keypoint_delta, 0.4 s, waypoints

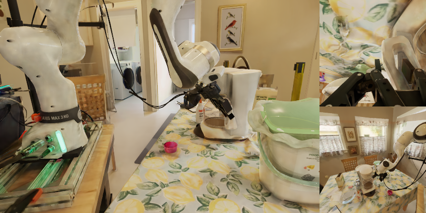R 275 249 719, 58 81 1, -11 8 99, 38. Camera 383, -1 27 96, 100 4 0

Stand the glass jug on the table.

R502500502501500499497501508
